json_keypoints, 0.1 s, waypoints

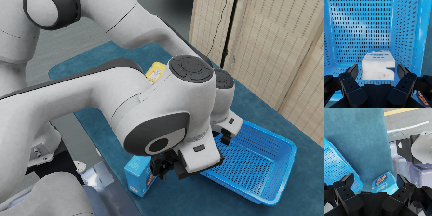R 273 -259 331, 0 -1 -100, -98 21 -1, 85. L 470 -151 115, 1 0 -100, -90 -43 -1, 76. Camera 60 -496 947, 35 53 -77, 83 -55 0
{"right": {"points": [272.5, -258.3, 451.2, 324.3, -270.1, 331.5, 221.7, -247.7, 330.9]}, "left": {"points": [468.9, -151.0, 235.0, 426.3, -171.5, 114.8, 512.9, -130.7, 115.3]}}

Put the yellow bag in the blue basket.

{"right": {"points": [272.4, -258.3, 451.0, 324.3, -270.1, 331.3, 221.7, -247.7, 330.7]}, "left": {"points": [458.1, -111.2, 294.9, 410.4, -134.0, 175.1, 505.1, -89.5, 174.6]}}
